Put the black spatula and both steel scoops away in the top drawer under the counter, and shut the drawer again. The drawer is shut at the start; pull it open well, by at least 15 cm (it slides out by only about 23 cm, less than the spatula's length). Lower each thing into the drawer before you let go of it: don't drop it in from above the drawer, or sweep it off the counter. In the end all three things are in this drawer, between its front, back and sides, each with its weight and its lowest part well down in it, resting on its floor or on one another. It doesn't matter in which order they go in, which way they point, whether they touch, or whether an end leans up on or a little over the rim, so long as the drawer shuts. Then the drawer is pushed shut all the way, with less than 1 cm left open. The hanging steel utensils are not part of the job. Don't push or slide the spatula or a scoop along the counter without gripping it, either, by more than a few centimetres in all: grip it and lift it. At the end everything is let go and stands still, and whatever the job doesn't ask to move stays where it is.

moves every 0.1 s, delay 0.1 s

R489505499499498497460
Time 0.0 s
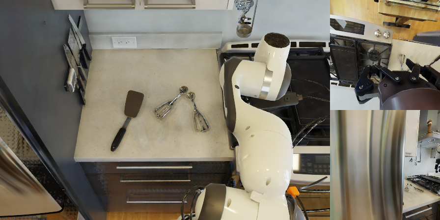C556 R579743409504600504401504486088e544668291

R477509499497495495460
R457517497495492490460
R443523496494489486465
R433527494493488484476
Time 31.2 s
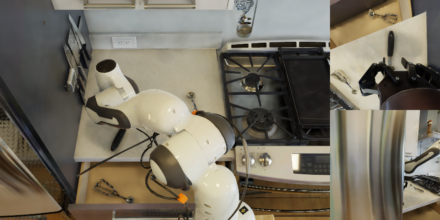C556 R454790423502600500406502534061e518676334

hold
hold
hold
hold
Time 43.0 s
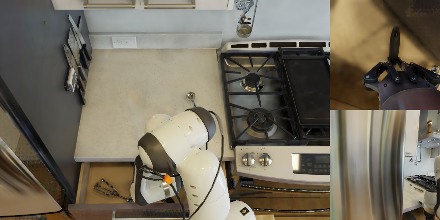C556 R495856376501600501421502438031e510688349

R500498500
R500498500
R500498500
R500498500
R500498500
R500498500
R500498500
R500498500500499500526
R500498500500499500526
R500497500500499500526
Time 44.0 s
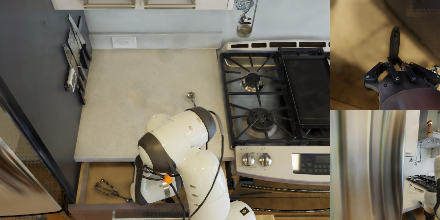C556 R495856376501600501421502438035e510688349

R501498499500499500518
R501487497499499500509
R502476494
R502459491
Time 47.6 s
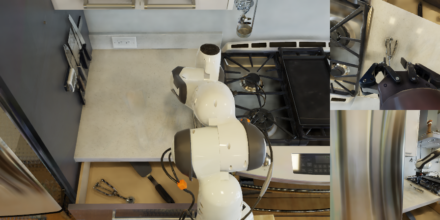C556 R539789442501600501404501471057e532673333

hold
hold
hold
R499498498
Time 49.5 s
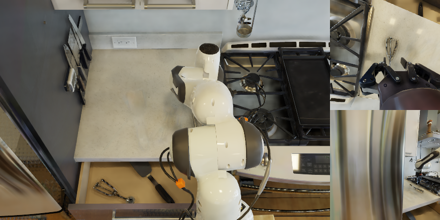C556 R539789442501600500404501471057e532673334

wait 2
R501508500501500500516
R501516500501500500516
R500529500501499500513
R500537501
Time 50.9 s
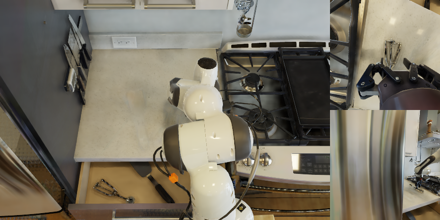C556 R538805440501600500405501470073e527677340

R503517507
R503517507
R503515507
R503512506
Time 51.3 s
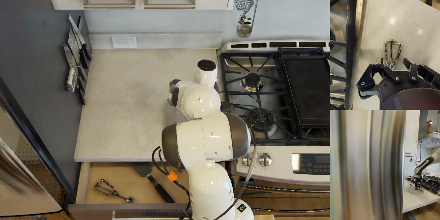C556 R538808440501600500405501470073e526678341

R503510506
R503508506
R503507506
R503507506
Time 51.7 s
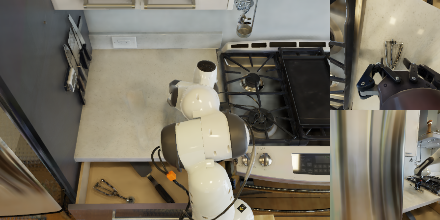C556 R538809440501600500405501470073e525678342

R503507506
R502505505
R500503504
R499500504
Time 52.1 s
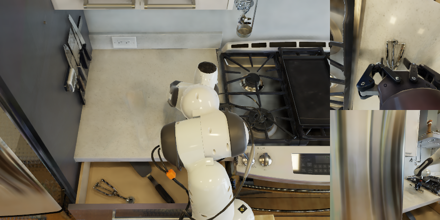C556 R539811441501600501405501470073e525679343

R499498503
R500498502
hold
hold
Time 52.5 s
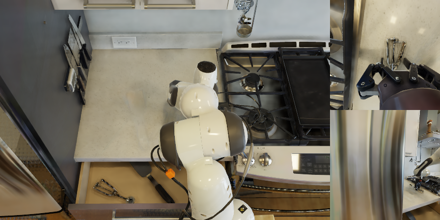C556 R539811442501600501405502470073e525680344

hold
hold
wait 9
R500499500500499500460
R500499500500499500460
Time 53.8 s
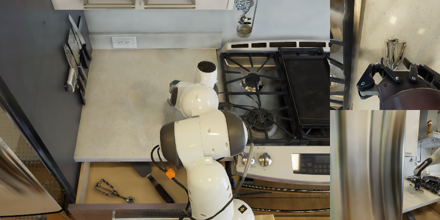C556 R539811442501600501405501470072e525680344

R500499500500499500460
R500499500500499500460
R500499500500500500460
R500500499500500500460
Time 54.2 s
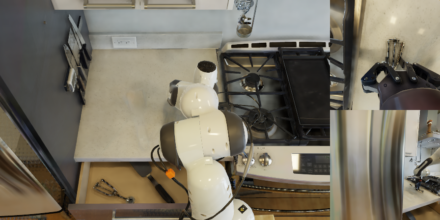C556 R539811442501600501405501470044e525680344

R500501498500500500460
R500501498500500500460
R500501498500500500460
R500501498
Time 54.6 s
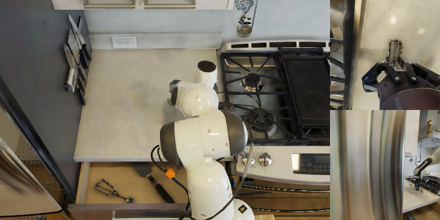C556 R539811442501600501405501470041e525679343

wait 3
R500488498
R499475497
R486468483500494500490
R472462469500488500490
R454469451501481501490
R442477437501478501490
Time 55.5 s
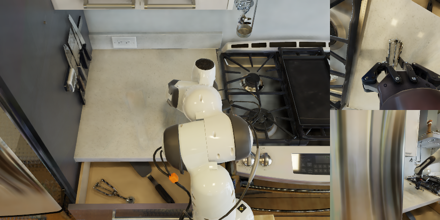C556 R536805438503600500408502461041e528676338

R437484428501475502490
R436488427502474502490
R437489428503474503490
R438490430504474503490
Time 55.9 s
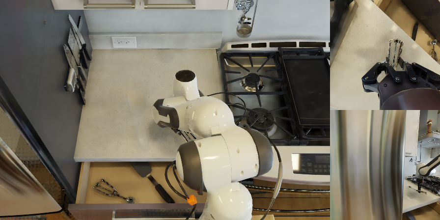C556 R518802418504600497422501437041e536670324

R439490432504474503490
R439491433504474503490
R439493434504474503490
R440495435504474503490
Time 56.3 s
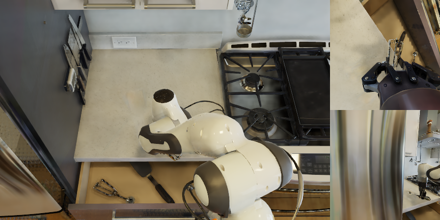C556 R500802396503600498444500417041e544668313

R444497440504476503490
R449499445504478503490
R460498459503483503490
R469498470503486502490
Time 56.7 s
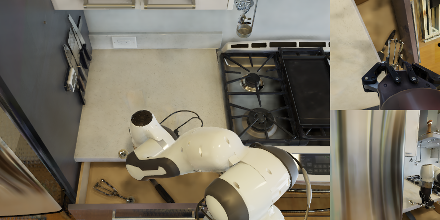C556 R483803377502600499467499406041e548667309

R480496485503492502490
R488495495503496502490
R493495501503498503490
R495495504503499503490
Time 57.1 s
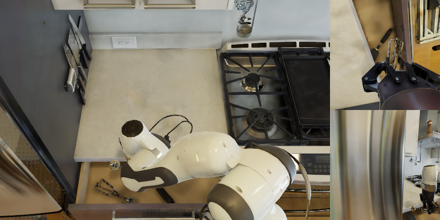C556 R478803370503600499475500403041e548667308

R495494504503499503490
R495494504503500502490
R496495503
R498497502
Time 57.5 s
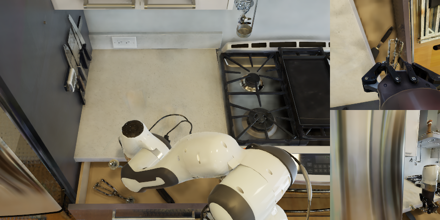C556 R477803371501600501476501403041e548667308

hold
hold
hold
hold
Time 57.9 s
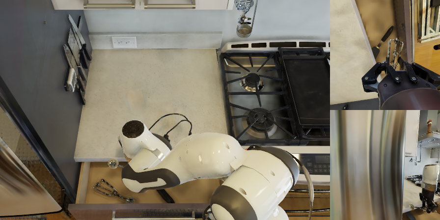C556 R477802371500600502477502403041e549667307

hold
hold
hold
hold
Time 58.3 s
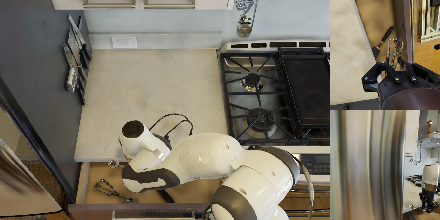C556 R477802371500600502476502403041e549667307

R499512500
R499523500
R500542500
R501558501
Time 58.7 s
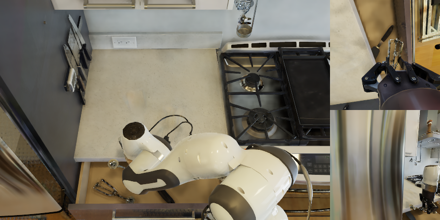C556 R477804371499600503476502403041e547668308

R501568502
R501573503
R501569506498504498490
R502564509499509498490
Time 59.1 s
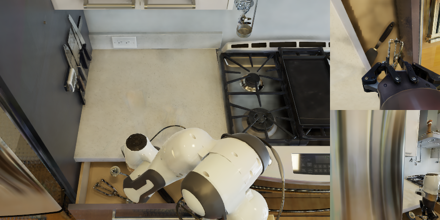C556 R476821369498600502474501404041e532669316

R502555512500518497490
R500548513500524497490
R499544513500528498490
R499543513499531498490
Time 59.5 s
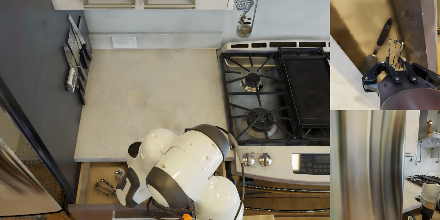C556 R477835370499600502456501410041e514674324

R499542512499527499490
R499542511499523499490
R499538508499515499490
R500535506499509499490
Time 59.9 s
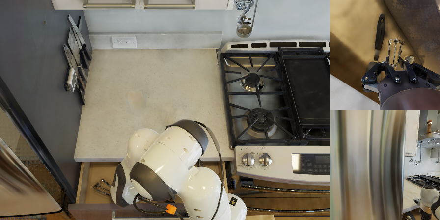C556 R477845372500600502435502424041e504681331

R499531504499505500490
R499528503499503500490
R499521503
R500515503
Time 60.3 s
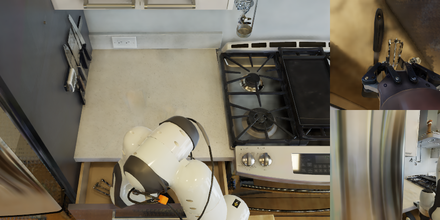C556 R477852373501600502431502427041e500686337

R500510502
R500507501
R500506501
R500506501
